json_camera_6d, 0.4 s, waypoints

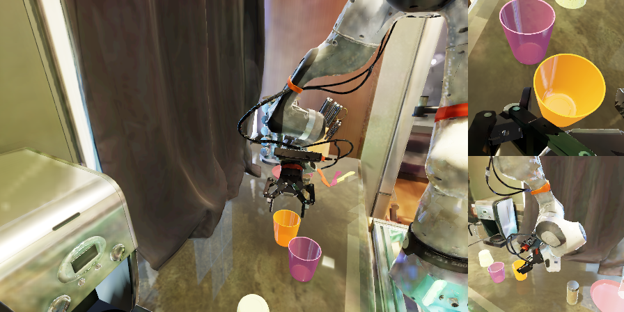R 154 173 668, -22 87 -45, -96 -12 25, 88. Camera 502, -1 -92 -38
{"arm": {"position": [0.154, 0.173, 0.668], "rotation": [-0.163, -0.486, -0.859, -0.961, -0.118, 0.249], "gripper": 0.088}}

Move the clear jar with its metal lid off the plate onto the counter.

{"arm": {"position": [0.172, 0.101, 0.695], "rotation": [-0.195, -0.404, -0.894, -0.963, -0.093, 0.252], "gripper": 0.088}}
